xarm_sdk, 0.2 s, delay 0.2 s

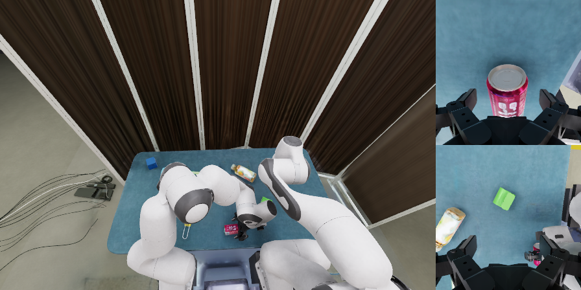R 324 -246 300, -3 1 -100, -100 -1 3, 85. L 179 -63 40, -4 46 -89, -100 -8 0, 85. Camera -87 46 1128, 63 -2 -77, -3 -100 0
right.set_servo_cartesian([324.4, -246.2, 299.6, 178.1, 0.8, -89.5])
right.set_gripper_position(850)
left.set_servo_cartesian([178.6, -62.9, 39.5, 180.0, 27.3, -85.6])
left.set_gripper_position(849)

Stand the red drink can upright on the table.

left.set_servo_cartesian([178.5, -57.0, 26.6, 179.9, 27.1, -85.4])
